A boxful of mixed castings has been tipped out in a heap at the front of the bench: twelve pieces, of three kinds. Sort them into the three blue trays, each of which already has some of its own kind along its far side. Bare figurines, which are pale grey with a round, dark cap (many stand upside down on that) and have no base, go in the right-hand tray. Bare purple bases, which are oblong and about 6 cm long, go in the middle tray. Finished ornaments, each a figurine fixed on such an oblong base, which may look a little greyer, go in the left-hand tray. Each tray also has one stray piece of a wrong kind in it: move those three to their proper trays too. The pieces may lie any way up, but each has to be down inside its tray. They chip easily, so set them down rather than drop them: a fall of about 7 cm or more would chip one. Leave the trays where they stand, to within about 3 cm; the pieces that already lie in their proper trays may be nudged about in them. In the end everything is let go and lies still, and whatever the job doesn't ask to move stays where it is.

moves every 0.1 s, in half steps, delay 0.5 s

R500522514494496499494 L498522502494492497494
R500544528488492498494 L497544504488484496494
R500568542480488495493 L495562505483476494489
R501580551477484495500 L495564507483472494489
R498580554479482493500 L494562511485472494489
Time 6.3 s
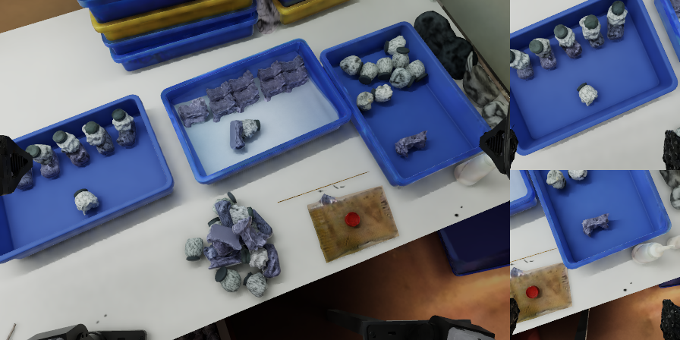C569 R587602301499588547600499505094 L409604292498591541600500503094

R503552539487488494500 L495542509490478497489
R501552536487486492500 L495542509490478497489
R503556539485486492500 L495546509488476496490
R501572547479482493500 L495560507484474496494
R501558536483486494500 L497548506486480496500
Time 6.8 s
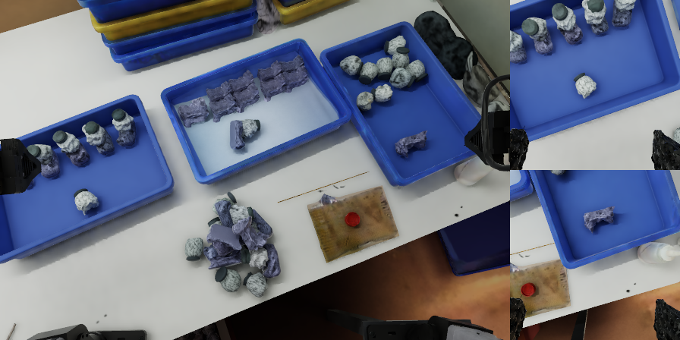C569 R587612306496593537600500510086 L408613292498594533599498512079

R503554537485486494500 L497546506488478498500
R500548540487486492500 L495548505488476498500
R501558551483482492500 L495560503484474496500
R500546540487486494500 L496550501484480496500
R503546539487486494500 L495548503484478496500
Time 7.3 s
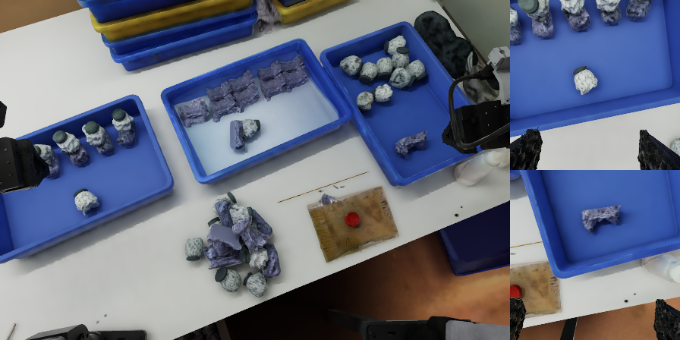C569 R587626314496597525598500517086 L408623293497597525597496525063

R503546539487484494500 L495550503486476496500
R501556547483482494500 L494560499482474495500
R499550534483486494500 L497550495484480498500
R499542524485488494500 L494550499484478498500
R499528518487488494500 L494550499484476498500
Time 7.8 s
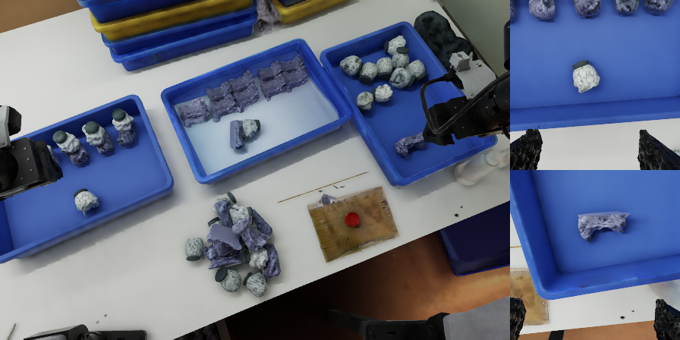C569 R587639322497599512597500525086 L407632294497599516592496538063

R499524518489488494500 L494554497482476497500
R501526510486490496500 L495550493482478497500
R499522496484492498500 L495542491484482498500
R499510490488494498500 L497534492486484498500
R498502486488496498500 L497532490488486498500
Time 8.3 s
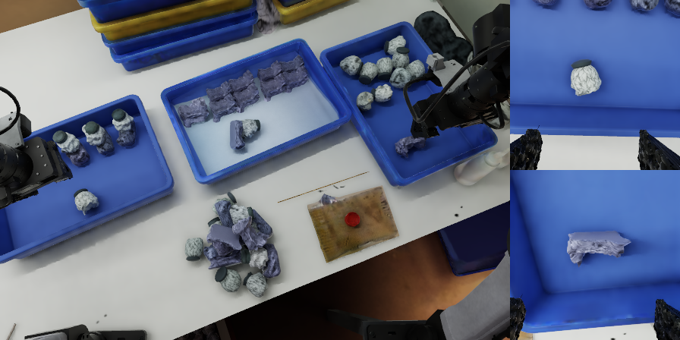C569 R587649330498600505595500532086 L407640295498600509587497548063

R496500483488496498500 L498530488488488498500
R496500483490496499500 L498530486486488498500
R497502481488496498500 L498528488486488498500
R497504481488498498500 L498528486486488498500
R498504486492498499500 L498520486488492498500
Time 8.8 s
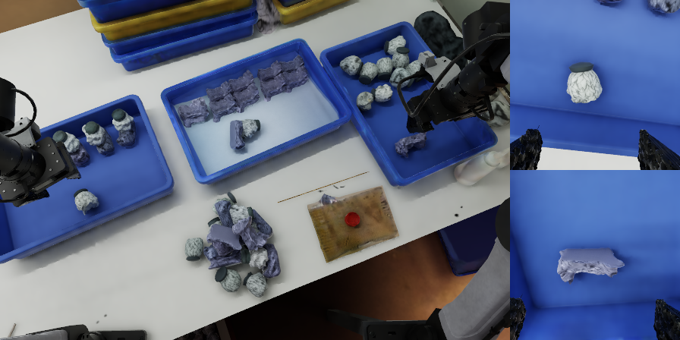C569 R587652334500600504594499535086 L407647297500600503582499557063

R499502490 L498516484490494499500
R501500494 L498512484490496499500
L499512482490496499500
L499512482490496499500
L499512482490496499500
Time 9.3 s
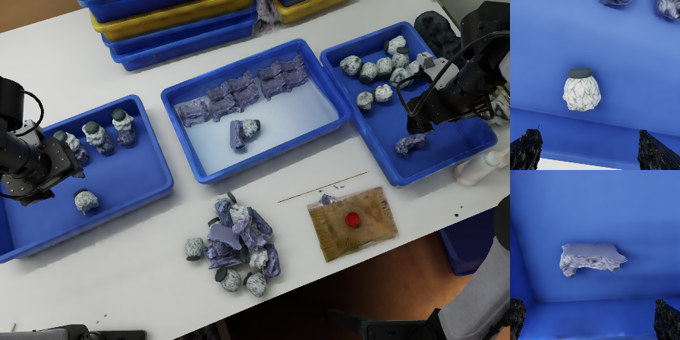C569 R587652333500600501593500536086 L407651298500600501579499561063

L498510484490496499500
L498506486492498499500
L500502486494498499500
L502500488
L502500488
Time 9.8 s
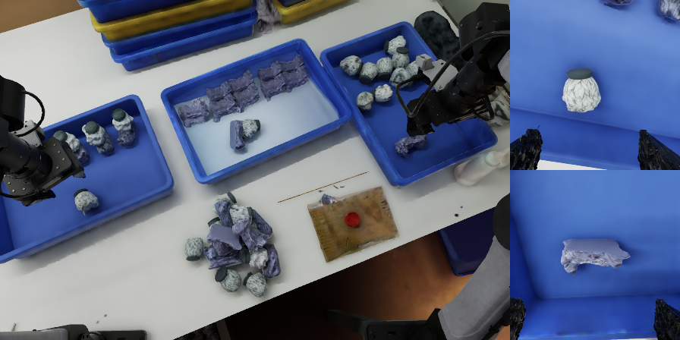C569 R587652332501600499593500537086 L407652297501600500578500562063

L501498492
L501498496
hold
R500498502
R501496504
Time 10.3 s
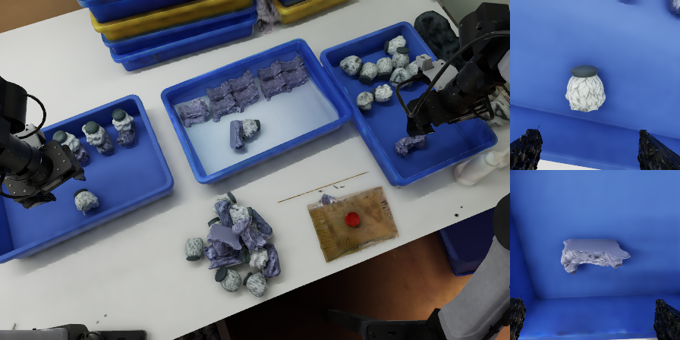C569 R587652332501600499593500537086 L407653296501600497577501563063

R501496504
R501496504
R499496504
R499496504
R499496504
R501496504
R501496504
R499496504
R499496504
R501524504502500500508 L498524498
R503550507502500500508 L499552496
R501580504500500500505 L499580494
R501592504 L495590503
R501578510 L494572517510500503500
R502570512 L492562525512500504500
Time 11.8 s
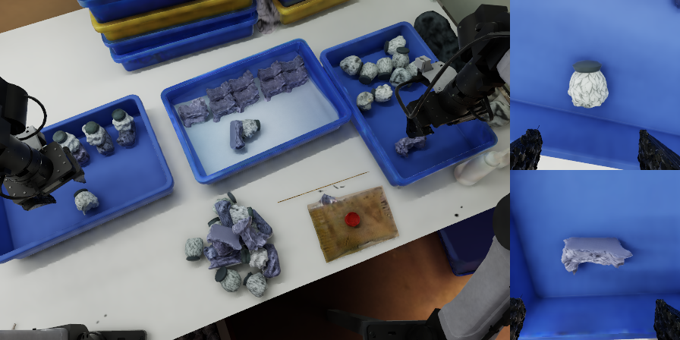C569 R587653332501600499593500537088 L407653295501600496577502563063

R501568510 L492556527510500503500
R499574504 L495558523508500501500
R498578500 L495560520506502501500
R498566498494498501494 L496544516506500501494
R499550496494498501494 L496526516506500501494
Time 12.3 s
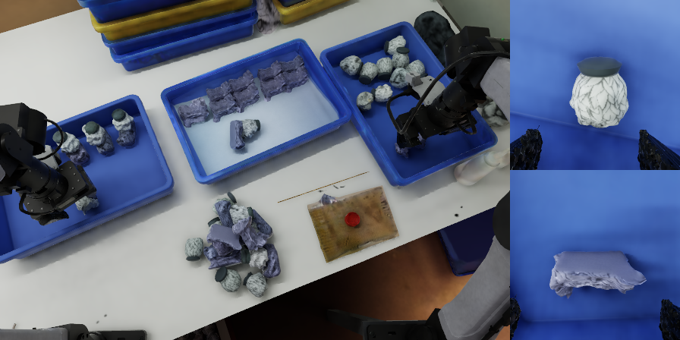C569 R587664332501600500593499536093 L407667291502600493577503564063

R499538496494498501489 L496514516506500501489
R499532492494500501489 L496512514506502501489
R499532490493500503489 L497512510504502501489
R498532488492500503489 L497512508502502500489
R497530490492500503489 L499510504502500500489
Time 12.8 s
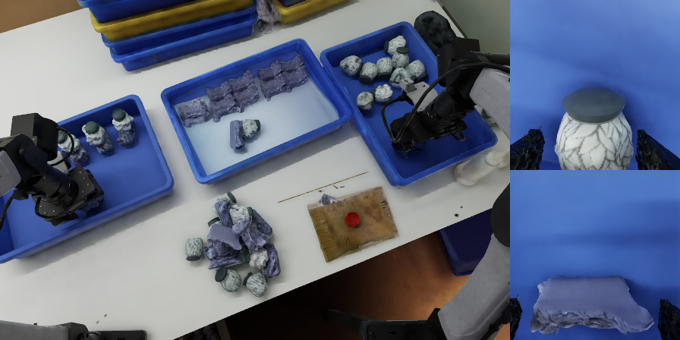C569 R587671333501600501593498537089 L407674292502600494577503564059

R497520493494500501489 L500510502500502500489
R499484496498500500489 L500484500500502500494
R500450498500500500489 L500460500498502500494
R500426498500500500489 L500436502500502500494
R500402500502500500494 L500412502500502500504
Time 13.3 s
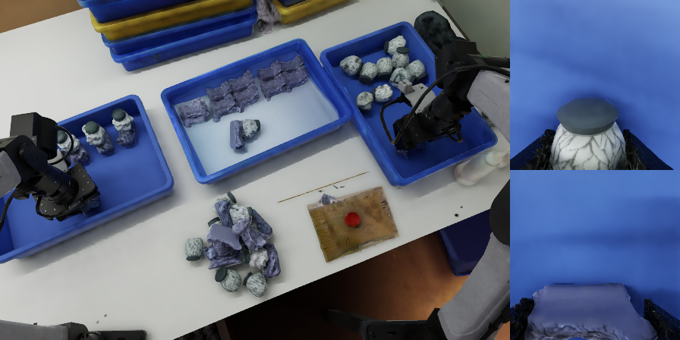C569 R587674333501600500593499537067 L407674294501600496577502564043

R500414502502500500494 L500424500
R499432496502500500494 L503440494
R499448490500500500504 L504458488
R499454492 L503466490
R501454496 L503466496
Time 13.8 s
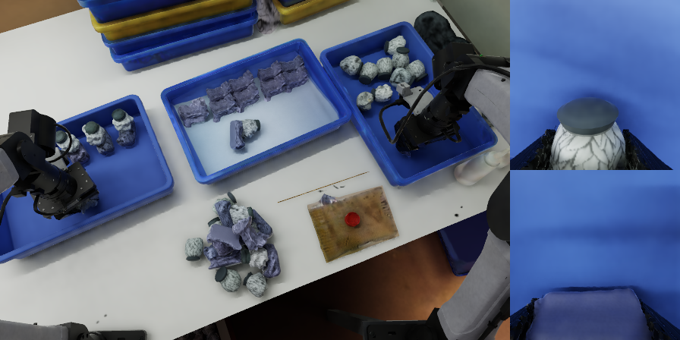C569 R587673332501600498593500537060 L407672294501600495577502564043

R500454500506500499500 L502466500
R500458502506500499500 L502468502
R500464502506500499500 L500478502
R499476504 L502490500
R500492502
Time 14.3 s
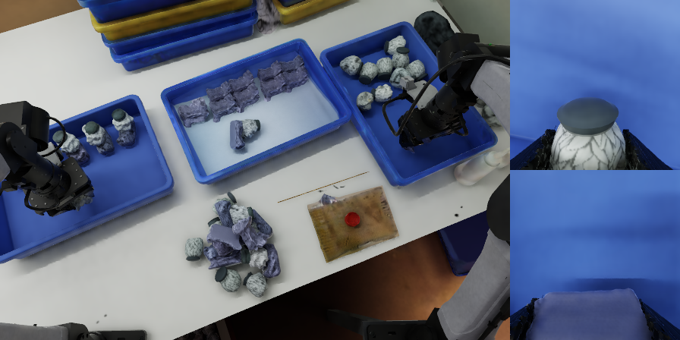C569 R587669332500600496593501537060 L407668294501600494577503564043

hold
R500506500
R500506500 L501502504
R500506500 L502502502
R500506500
